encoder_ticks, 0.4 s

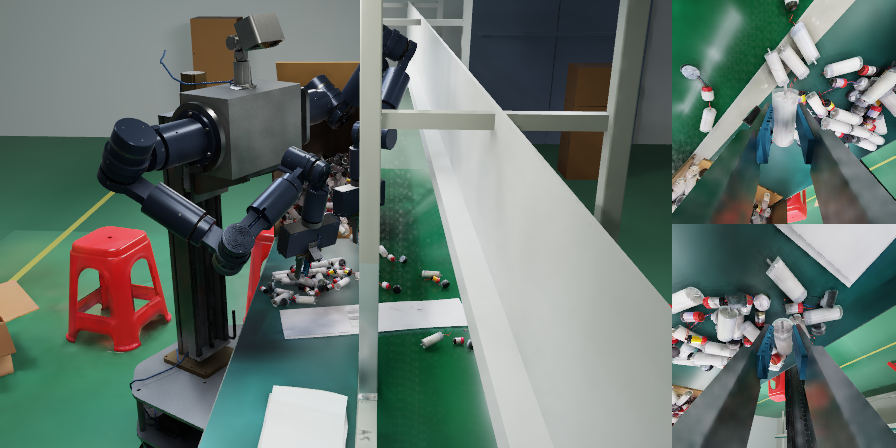R joints 146 -109 22 83 67 -109 -69, 214 -42 77, -27 8 -96, -30 -96 0, 18. L joints -50 100 -149 114 -137 -45 107, 249 185 112, -1 1 -100, -26 -97 -1, 19. Camera 1254 -1414 842, -53 78 -34, 83 56 0
3712,804,2295,2990,2815,803,1257,18,1477,3189,353,3344,487,1539,3261,19

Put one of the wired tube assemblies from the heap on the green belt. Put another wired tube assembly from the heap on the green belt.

3714,805,2306,3012,2818,791,1271,10,1451,3154,363,3363,466,1534,3295,11
